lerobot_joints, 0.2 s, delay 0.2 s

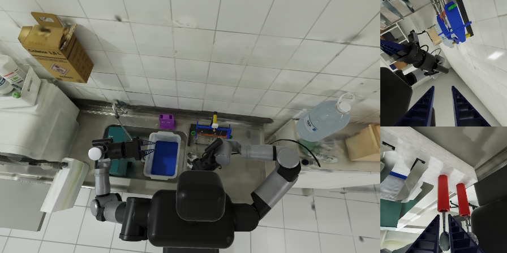R joints -99 -69 89 -130 -125 44 33, 174 0 252, -30 49 -82, -85 -53 0, 15. L joints -7 45 22 -100 137 88 7, 311 192 380, 16 -99 0, 89 14 44, 29. Camera 53 12 1326, 37 0 -93, 2 -100 1
{"right_j1.pos": -99.1, "right_j2.pos": -68.5, "right_j3.pos": 88.8, "right_j4.pos": -130.0, "right_j5.pos": -125.0, "right_j6.pos": 44.2, "right_j7.pos": 33.4, "right_grip.pos": 15, "left_j1.pos": -7.5, "left_j2.pos": 44.8, "left_j3.pos": 22.1, "left_j4.pos": -99.5, "left_j5.pos": 136.5, "left_j6.pos": 88.2, "left_j7.pos": 7.0, "left_grip.pos": 28}

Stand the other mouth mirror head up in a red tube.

{"right_j1.pos": -99.4, "right_j2.pos": -68.8, "right_j3.pos": 88.8, "right_j4.pos": -130.6, "right_j5.pos": -124.6, "right_j6.pos": 43.8, "right_j7.pos": 33.8, "right_grip.pos": 37, "left_j1.pos": -7.5, "left_j2.pos": 44.8, "left_j3.pos": 22.1, "left_j4.pos": -99.5, "left_j5.pos": 136.5, "left_j6.pos": 88.2, "left_j7.pos": 7.0, "left_grip.pos": 29}
